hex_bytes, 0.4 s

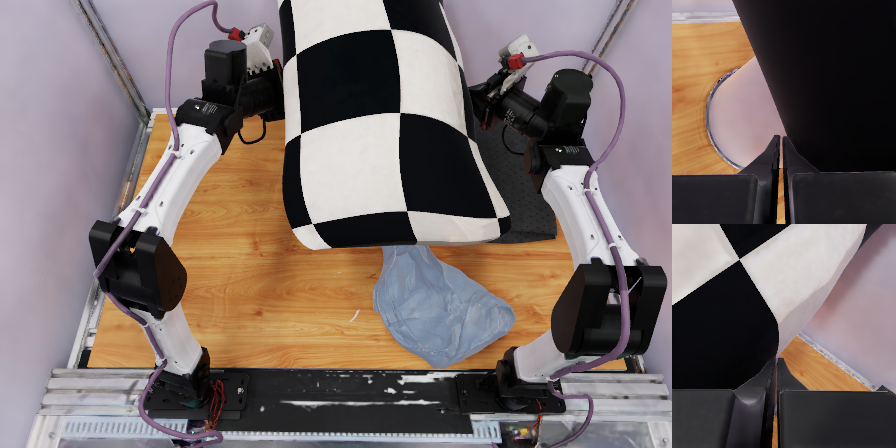R 221 615 634, -64 4 76, 76 -12 64, 0. L -80 648 649, 58 39 71, 78 -52 -35, 0. Camera 962, -2 87 50, 100 3 0

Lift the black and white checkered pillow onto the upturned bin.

7CE8C46FC7F27F3806FFF8826DC7388567FC7E1FFF
